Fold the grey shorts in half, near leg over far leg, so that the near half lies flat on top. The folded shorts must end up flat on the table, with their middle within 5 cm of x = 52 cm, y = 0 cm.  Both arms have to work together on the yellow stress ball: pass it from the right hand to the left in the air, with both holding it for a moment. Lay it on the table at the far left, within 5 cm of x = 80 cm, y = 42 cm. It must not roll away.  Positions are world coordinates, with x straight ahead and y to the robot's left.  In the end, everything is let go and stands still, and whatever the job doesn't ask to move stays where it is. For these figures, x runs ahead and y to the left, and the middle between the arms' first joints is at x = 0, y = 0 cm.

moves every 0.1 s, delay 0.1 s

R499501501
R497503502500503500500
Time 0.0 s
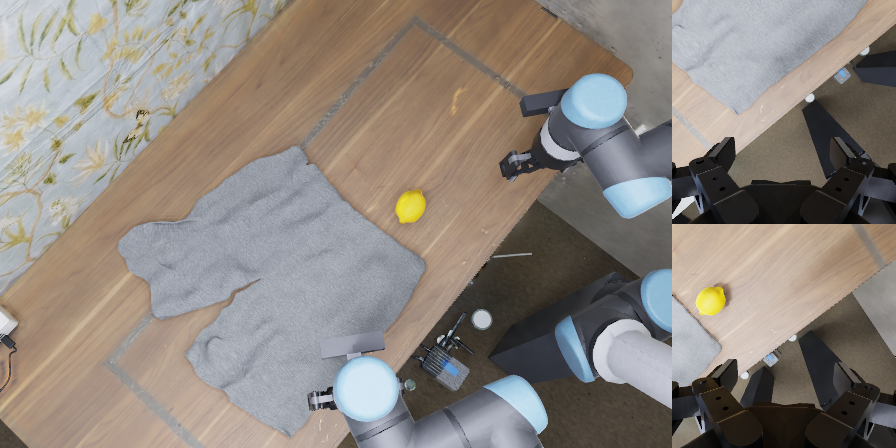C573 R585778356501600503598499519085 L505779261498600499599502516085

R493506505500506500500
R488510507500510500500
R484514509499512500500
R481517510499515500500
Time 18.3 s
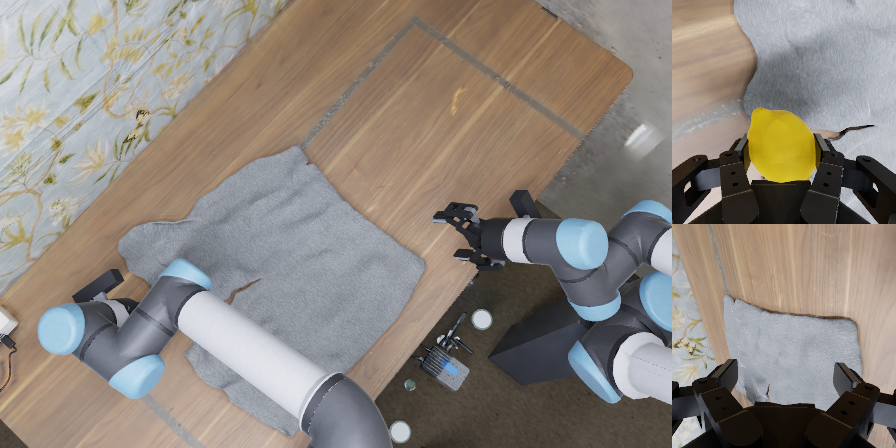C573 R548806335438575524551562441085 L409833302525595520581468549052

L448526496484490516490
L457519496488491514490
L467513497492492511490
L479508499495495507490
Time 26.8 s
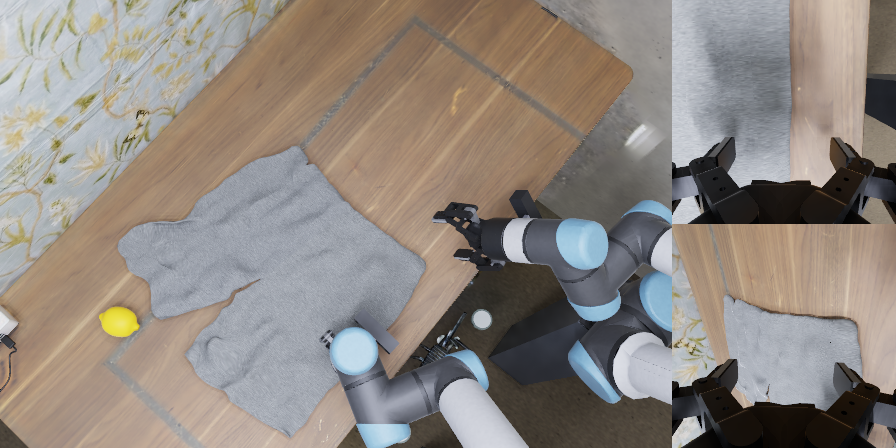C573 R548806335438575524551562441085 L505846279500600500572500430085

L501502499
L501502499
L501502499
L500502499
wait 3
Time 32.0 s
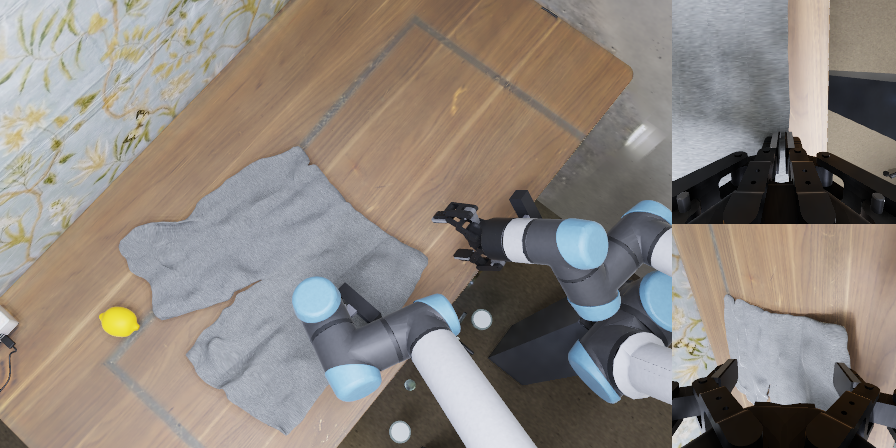C573 R548806335438575524551562441085 L504833281522594474568466435005

L490474511484500486495
L489475512483500485495
L488477514483500485495
L488478515483500485495
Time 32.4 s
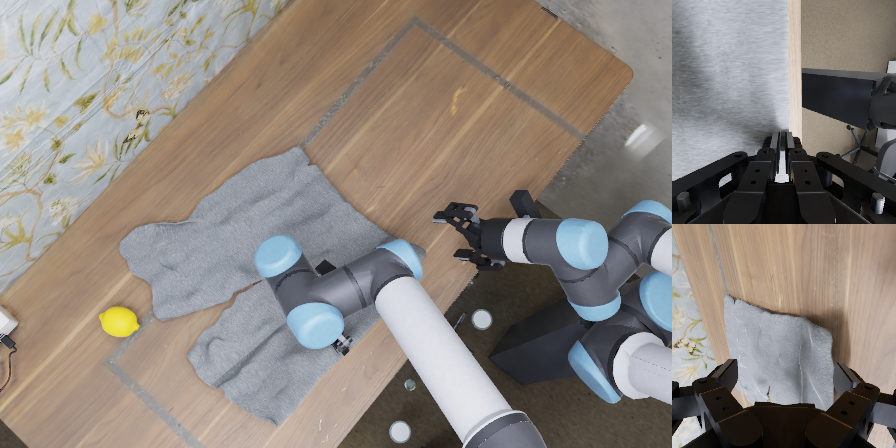C573 R548806335438575524551562441085 L500824285538581456559442445005

L487481516484500486495
L487483516485500487496
L492490510491500492496
L496496504496500497496
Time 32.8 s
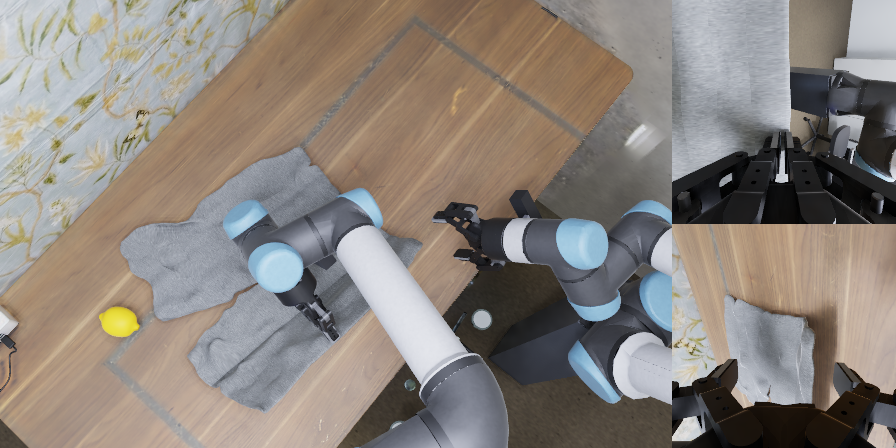C573 R548806335438575524551562441085 L496817290551563442548423458004

hold
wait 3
R496500498
R487501493499500499500
R474502485499500498500
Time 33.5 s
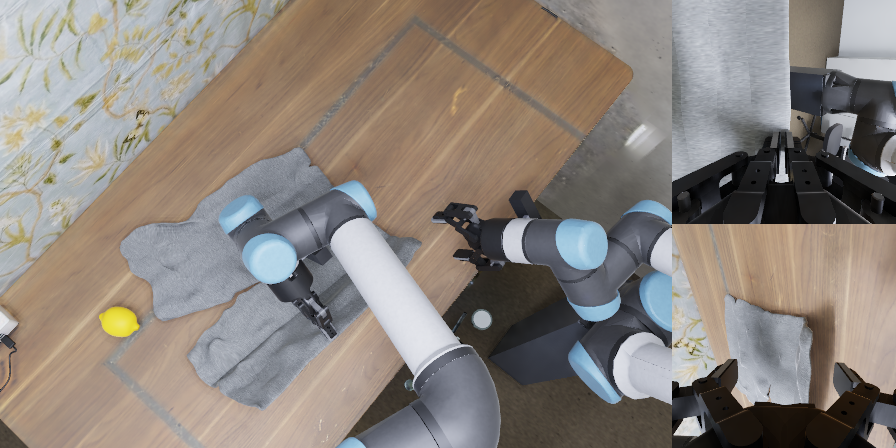C573 R547806334438575524552562441085 L495817290551562440547422459005

R461505475
R451509465500500498500
R446513455
R447516447500500500500
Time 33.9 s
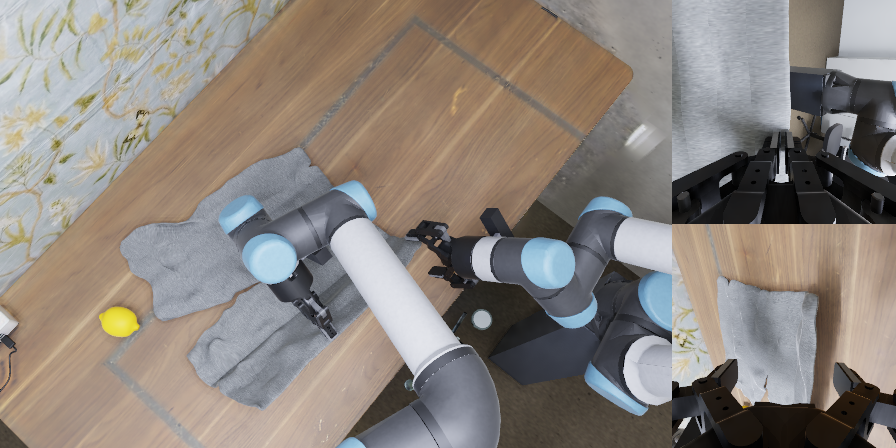C573 R533808325440577524553560440085 L495817290551562440547422459005

R453517444500500502500
R464516450501500503500
R477511466
R490505484
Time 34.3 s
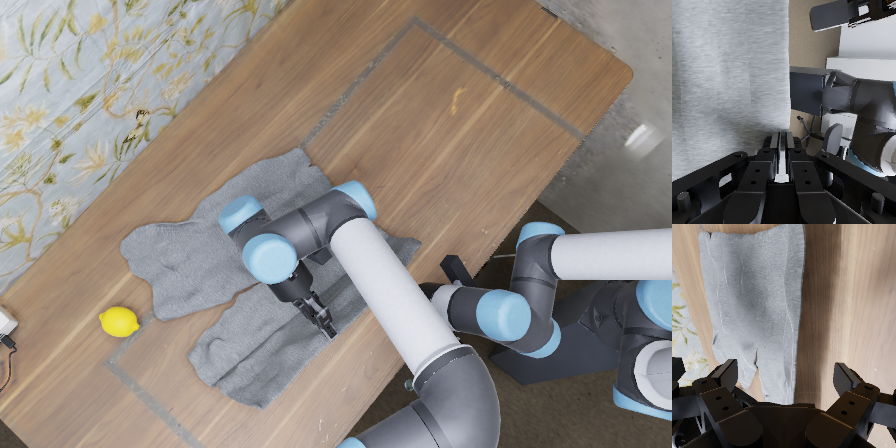C573 R518814306439575524552561441085 L495817290551562440547422459005

R497500496
hold
hold
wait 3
R495504502500500500460
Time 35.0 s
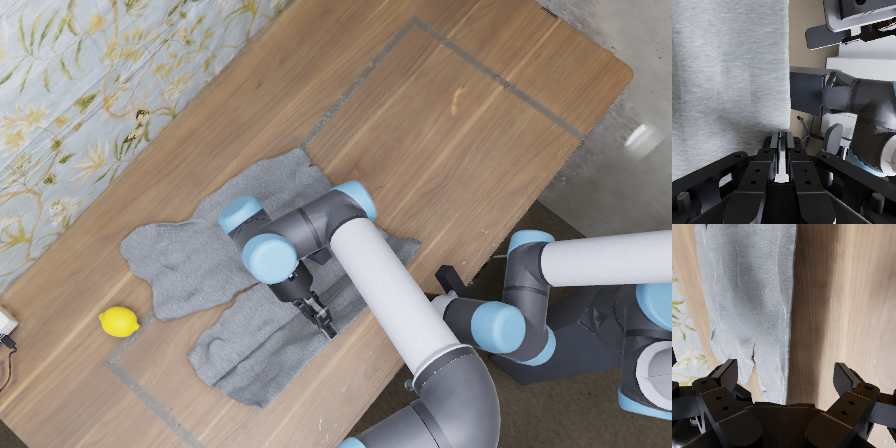C573 R516815303439575524552562441085 L495817290551562440547422459005

R492508503500500500460
R489512504500500500460
R490512505500500500468
R493509504500500500482
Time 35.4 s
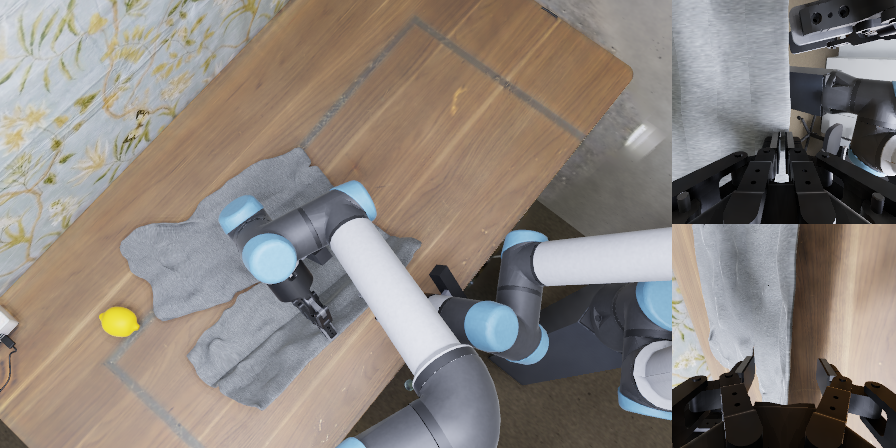C573 R514818304438575524552562441050 L495817290551562440547422459005

R494509504500500500481
R493509503500500500487
R494508503499500500488
R497504502
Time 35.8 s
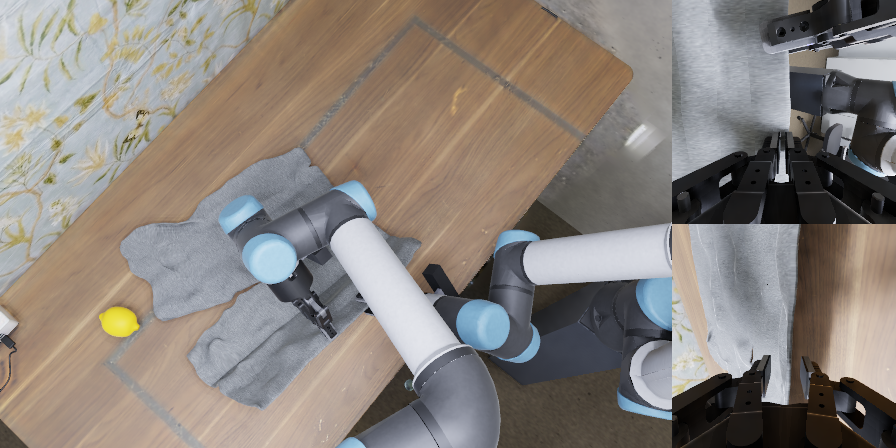C573 R511821305438575524552562441027 L495817290551562440547422459005

R499502501500500500474 L500500500500500500538
R500502501500500500474 L500500500500500500538
R500502501500500500475 L500500500500500500538
R500501501500500500488 L500500500500500500528
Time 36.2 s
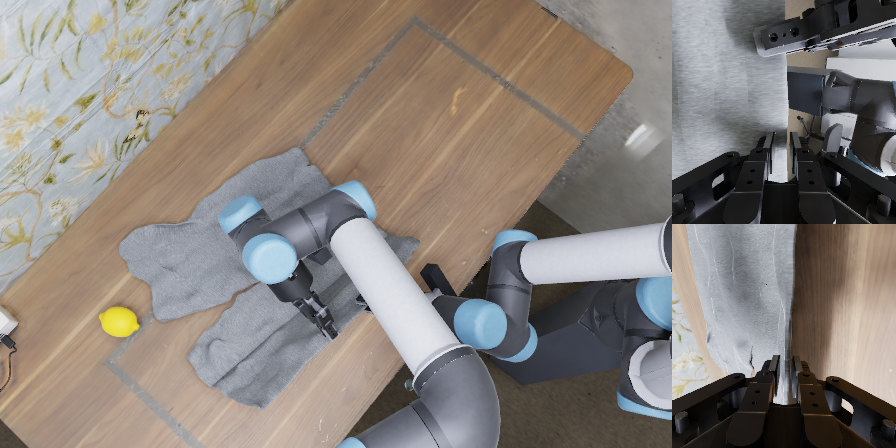C573 R511821306438575524552562441011 L495817290551562440547422459021

R500500500500500500490 L500500500500500500516
R500500500500500500490 L500500500500500500505
R504497500499500499490 L496497498501500501500
R508495501498500498491 L491493496503500502500
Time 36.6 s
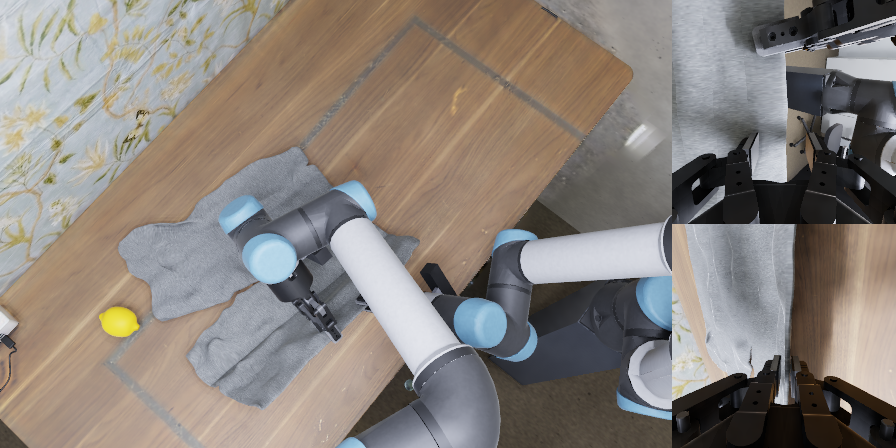C573 R511821306438575524552561440009 L495817290551562440547422459043

R510492502497500497491 L488490495504500503500
R507495501 L491492497503500502500
R507495501498500498490 L491493498503500502500
R508494501498500498490 L490492497504500503500
